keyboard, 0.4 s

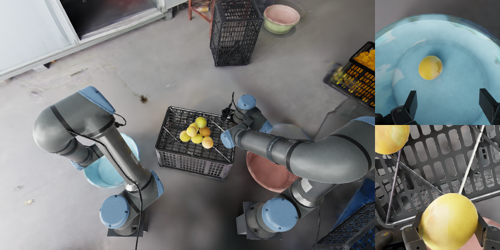R 273 1027 543, 1 100 -1, 50 0 86, 61. L -444 1171 549, 0 99 13, 98 3 -19, 76. Camera 1409, 1 86 51, 100 -1 0

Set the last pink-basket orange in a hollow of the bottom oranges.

R> a103 r32 w5 e9 x39 L> a21 f44 s1
